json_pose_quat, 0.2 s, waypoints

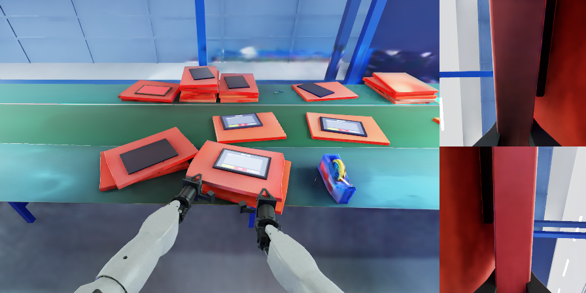R 737 -119 57, 99 -10 -7, 7 -1 100, 15. L 822 151 57, 93 -36 -8, -8 3 -100, 15. Base. Camera 154 57 750, 79 1 -62, 0 -100 -1
{"right": {"position": [0.737, -0.119, 0.057], "rotation": [0.504, 0.544, 0.490, 0.458], "gripper": 0.015}, "left": {"position": [0.822, 0.151, 0.057], "rotation": [0.384, -0.416, 0.606, -0.559], "gripper": 0.015}, "base": [0.000, 0.000, 0.000]}

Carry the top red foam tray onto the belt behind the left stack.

{"right": {"position": [0.747, -0.109, 0.087], "rotation": [0.505, 0.543, 0.494, 0.454], "gripper": 0.000}, "left": {"position": [0.822, 0.161, 0.087], "rotation": [0.383, -0.417, 0.605, -0.560], "gripper": 0.000}, "base": [0.000, 0.000, 0.001]}
